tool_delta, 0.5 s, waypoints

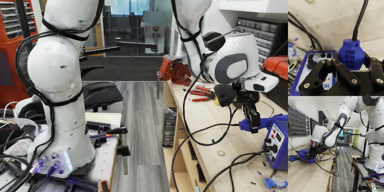R 410 403 572, 34 94 -6, 19 -1 98, 57. Camera 481, 1 45 90, 100 -2 0

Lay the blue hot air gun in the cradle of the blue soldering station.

R497500506501497500459
